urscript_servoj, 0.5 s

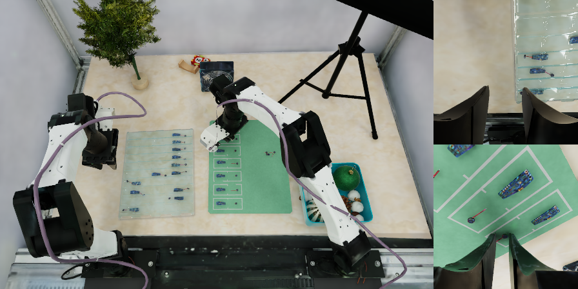R joints 36 142 125 -66 -3 -104, 431 -19 17, 4 13 -99, 64 76 12, 14. L joints 11 82 63 -56 3 10, 258 352 112, 24 -1 -97, -1 -100 1, 40. Camera -155 16 959, 49 2 -87, 0 -100 -2
servoj([0.6356, 2.4844, 2.1770, -1.1466, -0.0570, -1.8119]) # right
rq_move(213) # right
servoj([0.1843, 1.4354, 1.0911, -0.9744, 0.0515, 0.1819]) # left
rq_move(138) # left

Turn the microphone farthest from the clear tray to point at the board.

servoj([0.6343, 2.4701, 2.1980, -1.1643, -0.0649, -1.8092]) # right
rq_move(255) # right
rq_move(139) # left
